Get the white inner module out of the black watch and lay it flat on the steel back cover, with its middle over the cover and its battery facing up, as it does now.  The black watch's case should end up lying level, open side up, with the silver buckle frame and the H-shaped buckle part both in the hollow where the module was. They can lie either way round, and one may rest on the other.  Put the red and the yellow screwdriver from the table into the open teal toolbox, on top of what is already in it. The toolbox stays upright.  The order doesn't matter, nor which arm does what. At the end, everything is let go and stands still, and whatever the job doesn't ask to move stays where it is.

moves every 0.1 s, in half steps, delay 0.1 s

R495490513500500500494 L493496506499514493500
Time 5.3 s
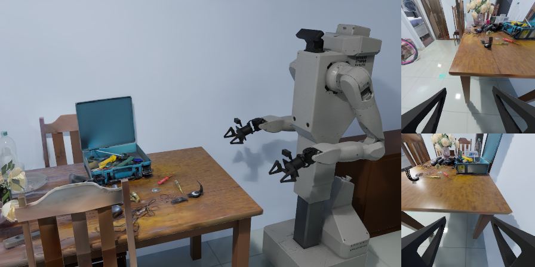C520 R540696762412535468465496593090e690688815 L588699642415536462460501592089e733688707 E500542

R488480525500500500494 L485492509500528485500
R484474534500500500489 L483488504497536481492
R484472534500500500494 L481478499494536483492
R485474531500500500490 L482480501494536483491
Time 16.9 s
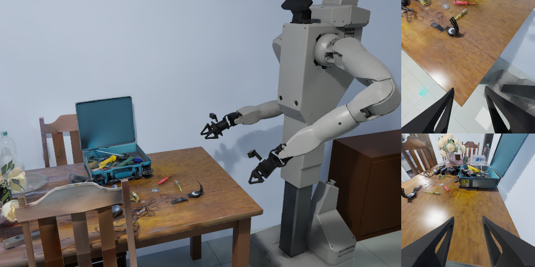C520 R502684745415535460456496590056e651651800 L557693623445577533550500586059e669586575 E500542

B520505506
B520505507
B520505507
B520505507
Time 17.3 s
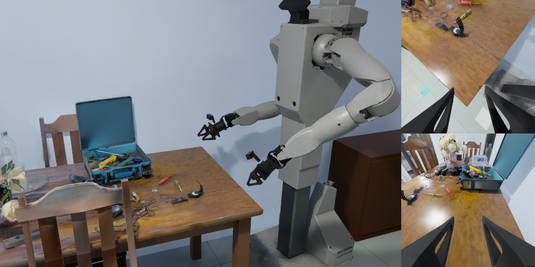C520 R498684739416535459455496589056e646651797 L554693618444577532549500587059e667586572 E500542

B520505507
B520505507
B520505507
B520505506
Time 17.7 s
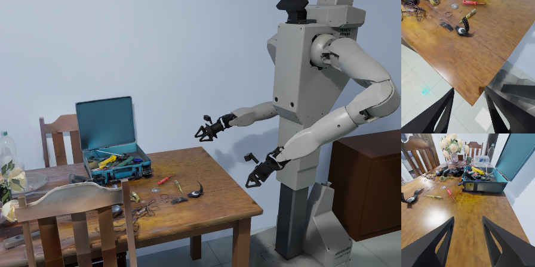C520 R494684734417535457453496588056e641651794 L552693614444577531548500588059e666586569 E500542

B520505506
B520505507
B520505507
B520505507
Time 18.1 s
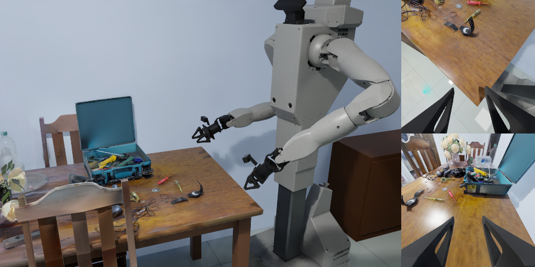C520 R490684729417535456452496588056e636651791 L550693610443577530547500588059e664586566 E500542

B520505507
B520505507
B520505507
B520505507
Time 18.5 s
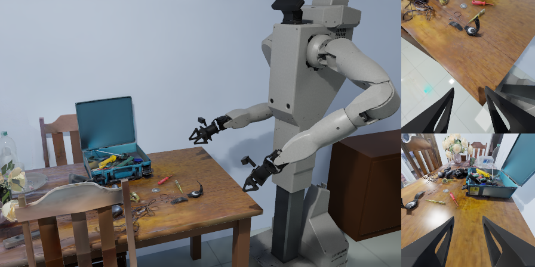C520 R486684723418535455451496587056e631651788 L548693605443577529546500589059e662586563 E500542

B520505506
B520505506
B520505507
B520505507
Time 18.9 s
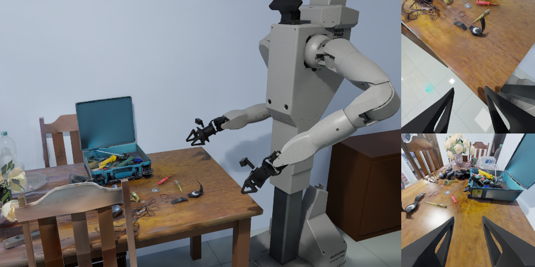C520 R482684718418535454450496586056e626651784 L545693601443577529544500590059e661586560 E500542

B520505507
B520505507
B520505507
B520505507
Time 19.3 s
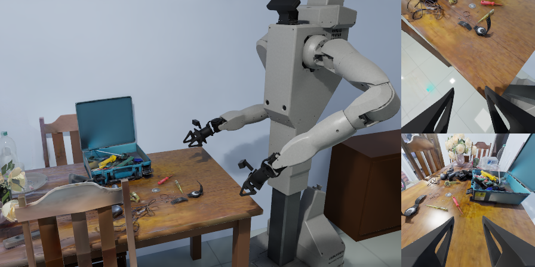C520 R478684712419535453448496586056e621651781 L543693596442577528543500590059e659586557 E500542

B520505506
B520505506
B520505507
B520505507
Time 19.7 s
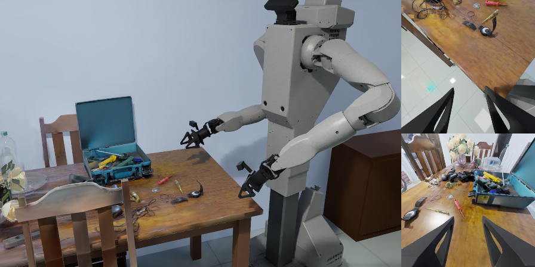C520 R474684707420535452447496585056e617651777 L541693591442577527542500591059e658586554 E500542

B520504507
B521504507
B521504507
B521505507
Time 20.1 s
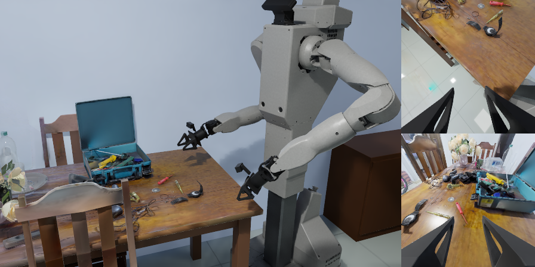C520 R471684701420535450446496584056e612651774 L539693587441577526540500591059e656586551 E500542

B520505507
B520505507
B520505506
B520505506
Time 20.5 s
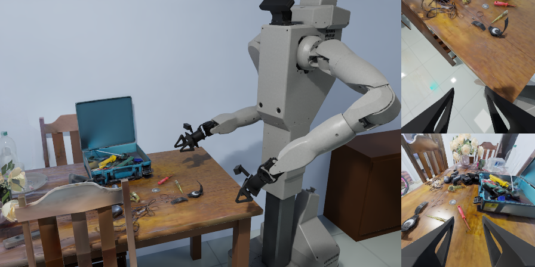C520 R467684696421535449445496583056e607651770 L537693582441577525539500592059e655586548 E500542

B520505507
B520505507
B520505507
B520505507
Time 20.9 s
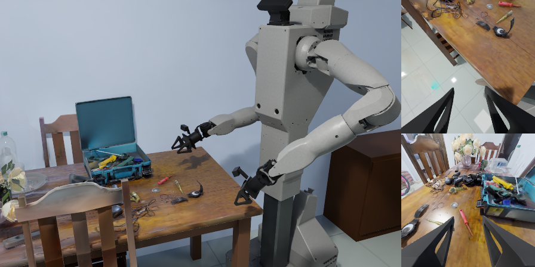C520 R464684690422535448444496583056e603651766 L535693577441577524538500593059e653586545 E500542

B520505507
B520505506
B520505506
B520504507
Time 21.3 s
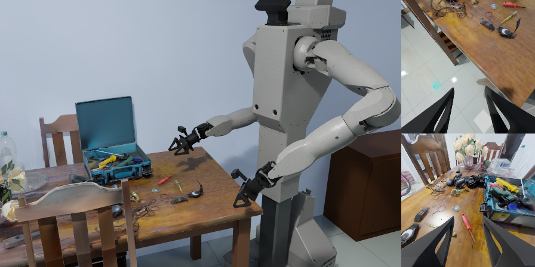C520 R460684684423535447443496582056e598651763 L534693573440577524536500593059e652586542 E500542

B521504507
B516503505
B511503503
B506502501
